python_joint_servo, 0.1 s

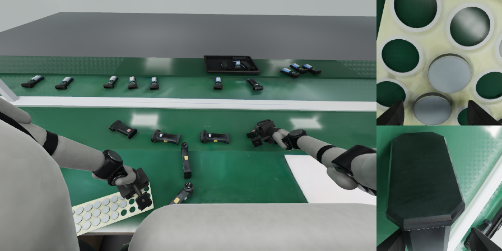R joints -27 33 -29 -47 -73 -18 4, 622 -340 40, 77 17 -62, 48 49 73, 43. L joints -68 50 -117 -92 -26 1 -27, 306 257 18, 0 0 -100, -63 78 0, 43. Torso joints 640. Base. Camera 67 62 649, 69 -1 -72, -1 -100 1
right.servo_j([-0.468, 0.577, -0.501, -0.824, -1.270, -0.316, 0.065])
right.gripper.move(0.043)
left.servo_j([-1.178, 0.881, -2.047, -1.604, -0.457, 0.010, -0.475])
left.gripper.move(0.043)
torso.move(0.640)
base.move(0.000, 0.000, 0.000)

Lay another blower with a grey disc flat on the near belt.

right.servo_j([-0.463, 0.586, -0.505, -0.822, -1.270, -0.316, 0.065])
right.gripper.move(0.044)
left.servo_j([-1.145, 0.896, -2.003, -1.609, -0.482, 0.010, -0.486])
